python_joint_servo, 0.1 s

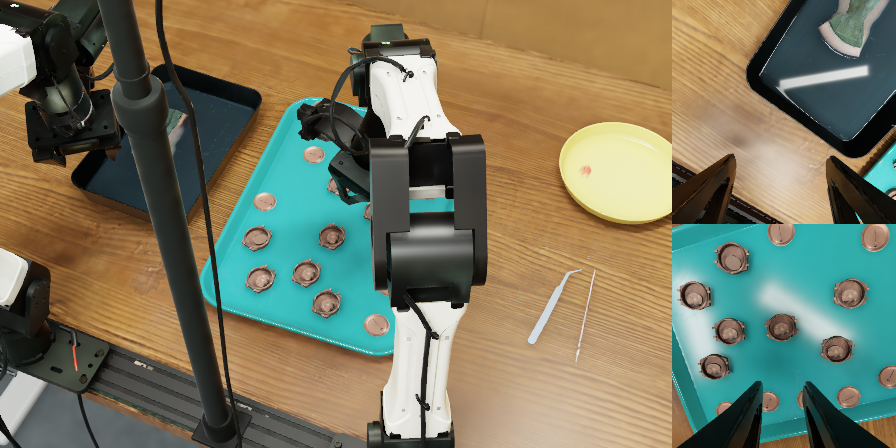R joints 25 101 80 -63 -14 -52, 305 -65 127, 2 26 -97, 98 -20 -3, 23. L joints 1 69 55 -67 -7 -35, 216 268 147, 15 11 -98, 57 -82 0, 58. Camera -343 -303 999, 55 22 -81, 38 -93 0
right.servo_j([0.434, 1.771, 1.400, -1.092, -0.244, -0.903])
right.gripper.move(0.023)
left.servo_j([0.013, 1.209, 0.961, -1.174, -0.114, -0.619])
left.gripper.move(0.058)

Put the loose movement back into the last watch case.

right.servo_j([0.390, 1.713, 1.384, -1.090, -0.313, -0.967])
right.gripper.move(0.022)
